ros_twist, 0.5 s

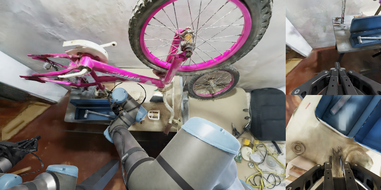R 526 93 14, 2 -2 -100, 81 59 0, 26. L 295 592 143, 61 -8 -79, -13 -99 0, 0. Camera 348 -30 923, 28 3 -96, 4 -100 -2

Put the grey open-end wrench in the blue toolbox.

right_twist: {linear: {x: 0.000, y: -0.001, z: 0.000}, angular: {x: 0.00, y: 0.00, z: 0.00}}
right_gripper: {position: 0.000}
left_twist: {linear: {x: 0.000, y: 0.000, z: 0.000}, angular: {x: 0.00, y: 0.00, z: 0.00}}
left_gripper: {position: 0.000}
